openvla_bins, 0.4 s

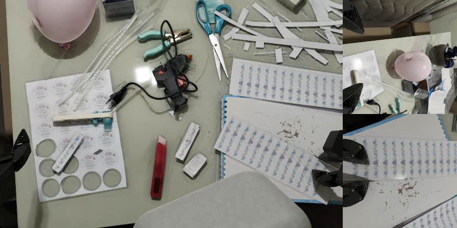R 347 120 1087, -30 4 95, 48 -86 18, 30. L -341 22 927, 9 -64 76, 99 11 -2, 92. Camera 1111, 0 -22 -98

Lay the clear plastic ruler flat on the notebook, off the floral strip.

120 111 109 127 127 124 66 128 128 128 128 128 128 255
